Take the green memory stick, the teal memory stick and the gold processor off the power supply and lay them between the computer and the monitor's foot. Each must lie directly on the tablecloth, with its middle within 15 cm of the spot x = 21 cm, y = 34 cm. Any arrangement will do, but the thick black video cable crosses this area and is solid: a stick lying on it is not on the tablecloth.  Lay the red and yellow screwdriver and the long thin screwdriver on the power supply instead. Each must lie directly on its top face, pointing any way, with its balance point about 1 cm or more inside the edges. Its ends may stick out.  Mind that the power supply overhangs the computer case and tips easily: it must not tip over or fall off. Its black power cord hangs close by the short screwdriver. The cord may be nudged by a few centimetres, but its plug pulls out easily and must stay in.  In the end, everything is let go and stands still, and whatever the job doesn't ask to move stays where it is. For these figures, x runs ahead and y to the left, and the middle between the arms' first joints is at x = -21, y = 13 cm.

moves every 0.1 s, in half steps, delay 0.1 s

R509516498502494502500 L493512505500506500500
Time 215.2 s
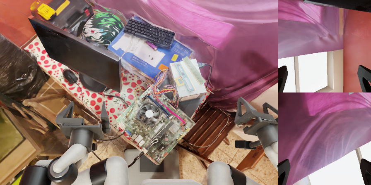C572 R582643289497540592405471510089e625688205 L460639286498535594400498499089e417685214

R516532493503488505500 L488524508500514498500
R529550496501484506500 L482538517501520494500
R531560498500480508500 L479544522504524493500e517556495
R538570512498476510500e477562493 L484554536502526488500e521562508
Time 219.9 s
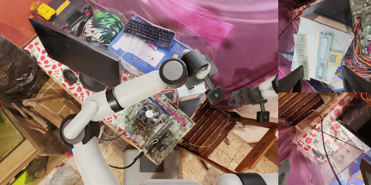C572 R604710306477597497405477481089e623648237 L544664313509599505413510452043e460631265

L509542504493512515500
L513522499496512509500
L506524499496510511500e529486498
L500516498496504507500e520486494
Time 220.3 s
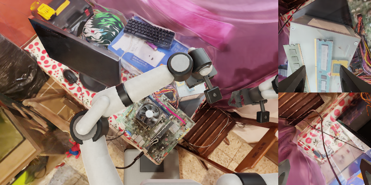C572 R604710306477597497405477481089e623648237 L545671315501600501409501459043e465630267

L505502495
L507498495
L505500497
L505500497
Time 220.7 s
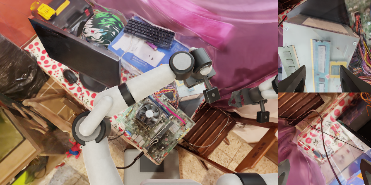C572 R604710306477597497405477481089e623648237 L544671315500600500409500459043e467629266

L505500495
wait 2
L503506496
L503510496
L503510496500502500500
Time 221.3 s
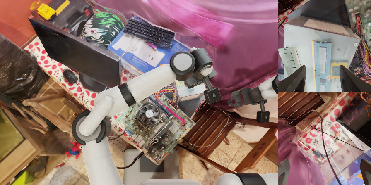C572 R604710306477597497405477481089e623648237 L545671314500600501409500459043e467628266

L501512496e514472482
L503516496500502502500e517466477
hold
L502496502
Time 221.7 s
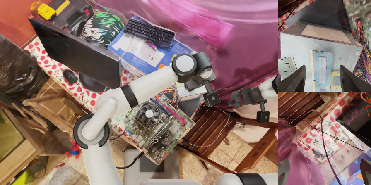C572 R604710306477597497405477481089e623648237 L546674313499600500408499460043e469625264

L500510498500502500500
L500510498e514478482
L498514500e516474481
L497506505
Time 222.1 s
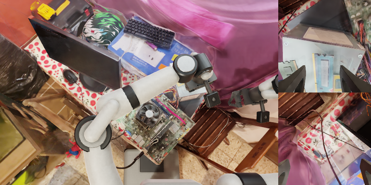C572 R604710306477597497405477481089e623648237 L546677312499600499408499462043e470623262

L501504504
L498512502
L496516501e510490490
L496518501e513488488
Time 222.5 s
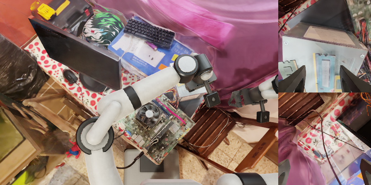C572 R604710306477597497405477481089e623648237 L547678312500600499408500462043e471622261

L499510504
L501508504
L499512504
L495516503
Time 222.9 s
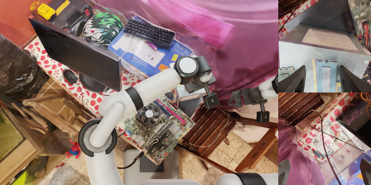C572 R604710306477597497405477481089e623648237 L547680312500600500408500462043e473620260

L496516501e509492494
L500500500
L500500500500500500500
hold
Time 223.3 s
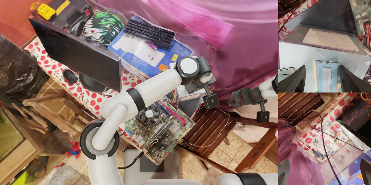C572 R604710306477597497405477481089e623648237 L547680312500600501408501462043e474619259

L498504500
L498502502500500500476
L498502502500500500476
L498502502500500500488
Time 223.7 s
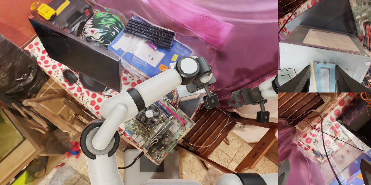C572 R604710306477597497405477481089e623648237 L548680312501600501408501462027e474619259

L498502502500500500493
L498502502500500500493
L498502500500500500493
R495504505498500498500 L496476501
R488510510496502497500 L493452503500498500490
R478514518495502497489 L470434506500492498490
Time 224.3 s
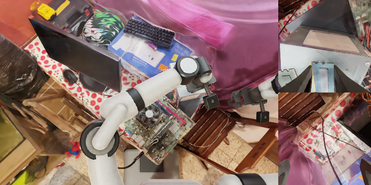C572 R604712306479598496404478483089e622647239 L547677312501600499407501462027e472618257

R473514521493502494489 L449422508503490495504
R466512526492502488487 L414434509502486492500
R464510527491504486493 L396446507500486490490
R463510531490504480488 L378470505500486492490
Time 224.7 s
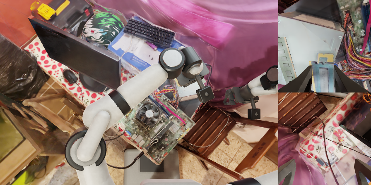C572 R599717308486598487402484488071e614644247 L534665314508600501411507455026e463616251

R462512533491506476492 L367490503499484494504
R464540537500508469478 L365518498499484496500
R466564544512510464482 L372530498498486498490
R482588537518508465471 L378548497498488500490
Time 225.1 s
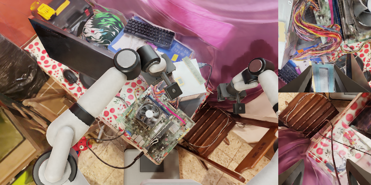C572 R594726314507599486400506495043e603640256 L507666314510599501416509446026e449617241

R493602535523506470481 L382564498498488500504
R506606522523500476491 L391578502498490500500
R514610513521494478500 L398582509498492502490
R517598516522488482500 L407590515498494502490
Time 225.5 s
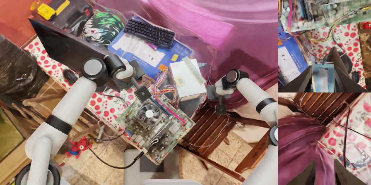C572 R594746322525597504403525499023e600644260 L485681315510600500420508441026e441622236

R521590517521484486500 L408596520498494502504
R521582515519480490500 L408602518497494504500
R522578513518478492500e518552502 L413604514497496504490e467552520
R523574515516474491500e518552500 L427612505497500504490e467556520
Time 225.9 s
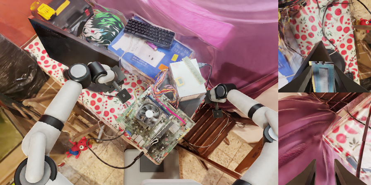C572 R600762327535591524408537491023e603653261 L468701319508600500421506439026e436629239

R526574514515474495500 L437622497497500504504
R528568520515468495500 L456630485495504505500
R536564522516464491500 L467628481495504505490
R531562519514462493500 L481628474495508503490
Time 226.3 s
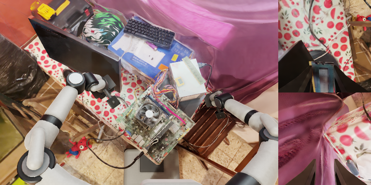C572 R607774332532584543414545476023e604662261 L457725317505600498420503440026e431639243

R520560521511460494500 L488630471495510503504e481564521
R508550528511458494500 L491632474497508504500e481572521
R502544529511458494500 L502636470498508502490
R492538527509460496500 L504636470499510504490
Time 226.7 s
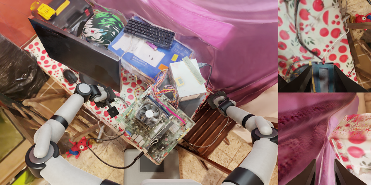C572 R611783339521578559427553457023e603671262 L455752312503600497416500446026e430651248

R484534525509462496500 L511634476502512502504
R477528522507466495500 L510624480502510502500
R476524515505470497500 L508620479502510502490e501584513
R477520514504474499500 L510604482504508503490e499580506
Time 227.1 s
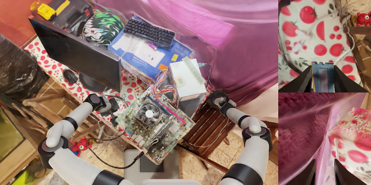C572 R609787344509573568441559445023e599678264 L456777308500600498411499454026e431665252

R483516513505478497500 L510596480504504501504
R484512507502484498500e469516512 L505580485
R483510505500488500500e469512512 L503566496502502500500
R484502509502494500500 L503546505504502501490
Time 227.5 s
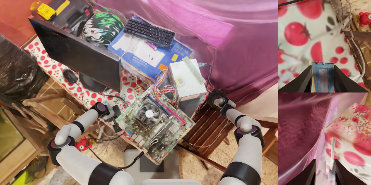C572 R608791344503572569449561439023e595682265 L458794304500600499410499456026e432676253

R486498507 L504534509
R496500501 L500518508502498500504
R497498504 L498506508
L498500510
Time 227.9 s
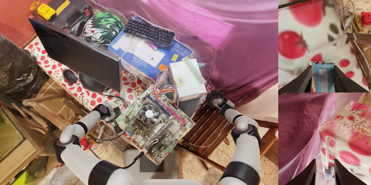C572 R606791345501571570449561439023e594683266 L458798304500600499410499457026e434680254

L498498510504498501490
L498498508
L499500504502500500504
hold
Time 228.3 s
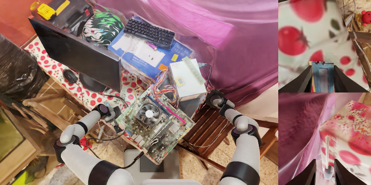C572 R606791345501571570449561439023e594683266 L458798305499600500410500456026e434681254

hold
hold
hold
L502500500500500500514
L502500500500500500510
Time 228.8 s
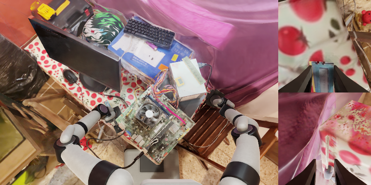C572 R606791345501571570449561439023e594683266 L458798305499600501410500456029e434681254

L502498500500500500506
L500500500
hold
hold
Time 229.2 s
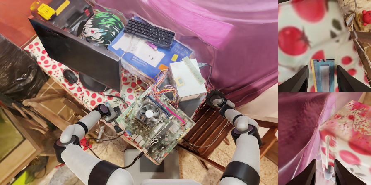C572 R606791346501571570449561439023e593683266 L458798305500600501410500456035e433680254

R496508501500498500500 L498480502
R493516505502498498500 L502462502
R491522512505498495500 L502438511498500500500
R487536505506498493500 L496424520498502500500
R494532509508500493500 L495406525496502499505
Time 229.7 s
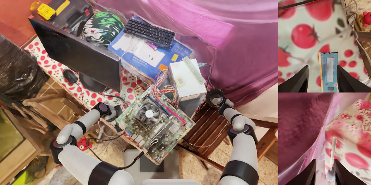C572 R605793349503568573453565441023e590687266 L460788306502600500410501457035e432675253

R503524513509502494500e455548499 L498396530496500497505
R512516511508502491500e460540498 L498382538496500497505e483450484
R506510509508500493500 L499372543498500498500e483452482
R497506505504500499477 L501370533499500496500
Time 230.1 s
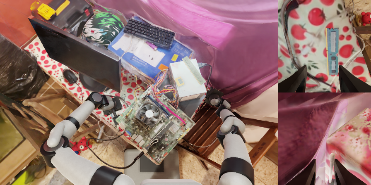C572 R607795352506563577456571445023e584694266 L461765314505600498410503456041e429664252

R500506498500500498477 L501372525497500495500
R500502498500500500491 L504366531
L507360536503498496500
L512362529503498496500e493460482
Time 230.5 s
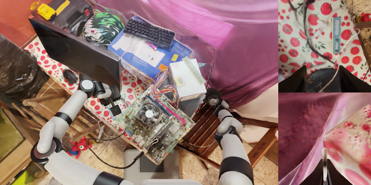C572 R606796352506563577456571445004e583696266 L463740319508600496411506455041e428654249

L513366525503498496500e493466482
R499492496498500502496 L523374515503498496500
R495486493495498503496 L529380510500498498500
R497476487492498507496 L552376515502498498500
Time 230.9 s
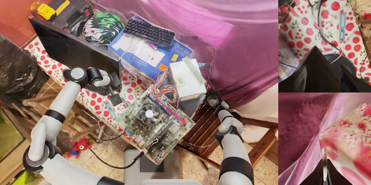C572 R604797349503565576455569443004e585693266 L467715322512599496412508453041e429646247

R505462487495500505496 L569380521504496499500
R515446489495502503496 L593396515504498501500
R518438492498506502496 L603406514
R519436498500506500496 L610410513504500501500e538478534
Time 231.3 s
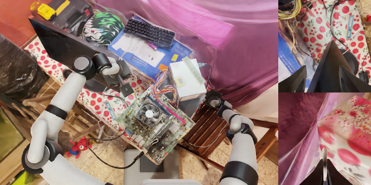C572 R604789346501568573452564440004e592682267 L483694326512599498414509449041e434639250

R516440499502506500496 L614414514
R511452498500506498496 L619426507501502504500
R507462497500506498496 L624434504501502504500
R504476501e516480491 L626444504501500504500
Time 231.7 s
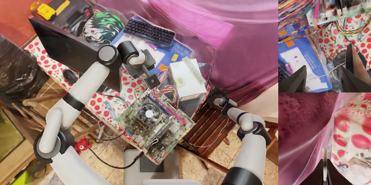C572 R605780346503568573450564442004e596672266 L506679328510599500415509448041e444635257

R506490501e514494493 L629452500501500506500e588464537
R508498500 L630472495500504508500e595466532
R505502497 L629486488500506508500
R503502496 L613498487500504508500
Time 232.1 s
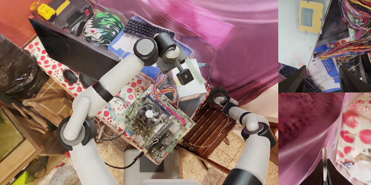C572 R606777347504567574450565443004e597670265 L531672328508600501414507449041e461631265

R503502496 L596504490500502510500
R503502496 L579504492500502508500e579480504
L570502490500502508500e576478498
L555496491
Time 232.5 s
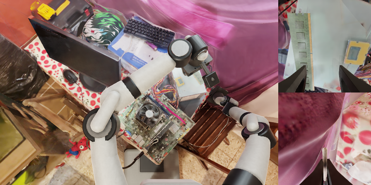C572 R606777347504567574450565443004e597669265 L547674327501600500414501449041e475629268

L545496491501502504500
L521498498
L504496501e516488491
L498494502e510486490
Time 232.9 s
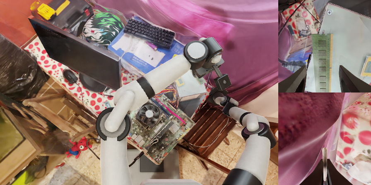C572 R606777346505567574450565443004e597669265 L553674325500600500414500449041e481628268

L498496502
hold
hold
hold
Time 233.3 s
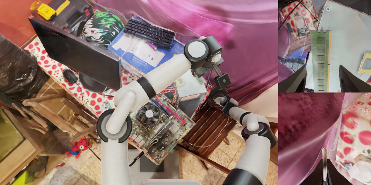C572 R606777346505567574450565443004e597669265 L553673326499600500414499449041e482627267

hold
hold
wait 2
L500504500
L500510502
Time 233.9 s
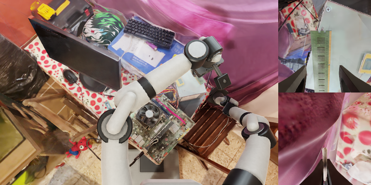C572 R606777346505567574450565443004e597669265 L553673326499600500414500449041e482627267

L500512502
L500514502e512490490
L500516502e515486487
L499508504
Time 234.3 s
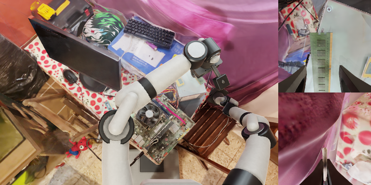C572 R606777346505567574450565443004e597669265 L552677326499600499414499449041e483626266

L504504501
L502510500
L500514500
L500516500e512492492
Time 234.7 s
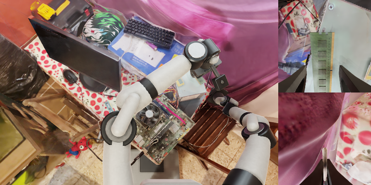C572 R606777346505567574450565443004e597669265 L553678327500600501414500449041e485625265

L500516498e512490490
L500500500
L500500500
hold
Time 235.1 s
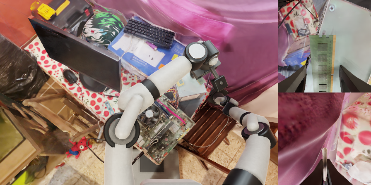C572 R606777346505567574450565443004e597669265 L553679326499600501414500449041e486624264

hold
L498502500500500500477
L498500500500500500477
L498500500500500500488
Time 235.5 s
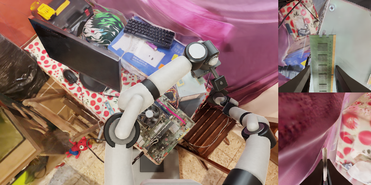C572 R606777346505567574450565443004e597669265 L553679326499600501414500449026e486624264

L500502500500500500493
L500500500500500500493
L500500500500500500493
R498486500500502500496 L500476500499500494490
R496472499500504500496 L500452498501502486490
R493454503502506500496 L476436497501504484504
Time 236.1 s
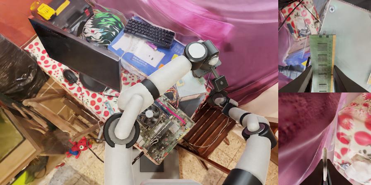C572 R604778344504569572449563442004e598667265 L554676326504600500413503450026e483623263

R501434513507508497496 L449434498501502486500
R502426509507510497496 L421444496499500487500
R499424504505510497496 L399456493498498489500
R497414504505512497496e523438470 L379474493497496493490
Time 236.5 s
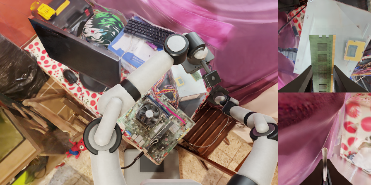C572 R603766344510568573446565447004e600657262 L541665325514599499413512452026e471620259

R497404504507514497496e526438463 L367488491496496497490
R496396499509514498496 L364504488496496499504
R496390497507516495496 L366510486498494498500
R490380498509516496496 L371524483500494500500
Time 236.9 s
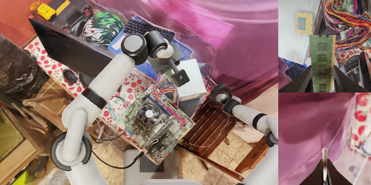C572 R602748342519566572442567454004e604645255 L514664323515599499414513450026e455620250

R489374496509516496496e516438444 L373534484502496500490
R488368487509518496496e519442437 L381550485502496502490
R489364483511520496496 L384562486502496502504
R488360479511520494496 L394576490502498502500
